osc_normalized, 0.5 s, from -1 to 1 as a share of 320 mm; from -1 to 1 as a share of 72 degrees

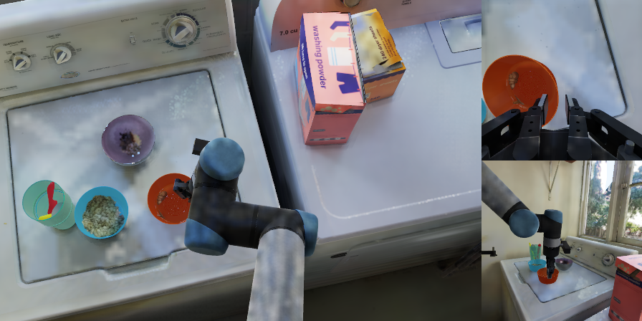R 521 5 81, 7 19 -98, -33 -92 -21, 23. Camera 151 -12 1274, 35 -7 -94, -19 -98 0

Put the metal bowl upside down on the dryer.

[0.120, 0.041, 0.116, 0.124, 0.112, -0.180, 0.45]
